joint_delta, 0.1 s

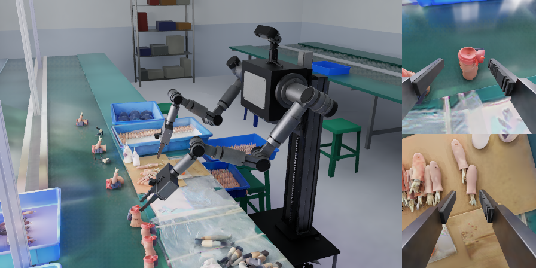R joints 138 -106 -89 -75 -20 104 17, 510 -217 74, 33 -9 -94, -26 -96 0, 33. L joints -121 -102 102 -75 6 62 -2, 695 264 83, 69 -16 -70, -22 -98 1, 62. Camera 943 1614 869, -32 -88 -34, -94 34 0

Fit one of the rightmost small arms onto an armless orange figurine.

R500500500500500500500498 L502518496488457505534495
